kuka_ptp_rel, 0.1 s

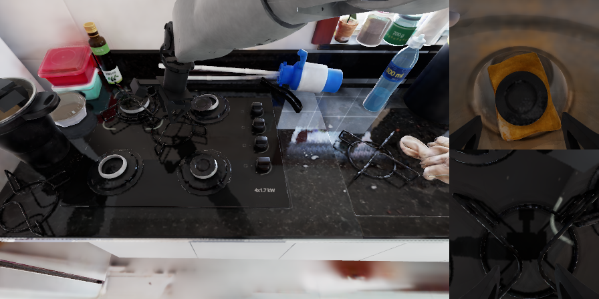R joints 59 -198 -27 64 -94 3 56, 611 216 72, -18 30 -94, 88 48 -1, 51. L joints 91 81 -92 -87 5 -16 91, 530 570 125, -5 -8 -100, -93 37 1, 73. Torso joints -350. Base. Head 0 54. Camera 160 59 525, 59 0 -81, 0 -100 0

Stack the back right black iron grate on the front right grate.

R: GRIP(51.9)
L: PTP_REL {A1 0.23, A2 0.00, A3 0.19, A4 0.00, A5 0.14, A6 0.00, A7 0.42}
L: GRIP(74.0)
SET_torso({t1 -3.2})
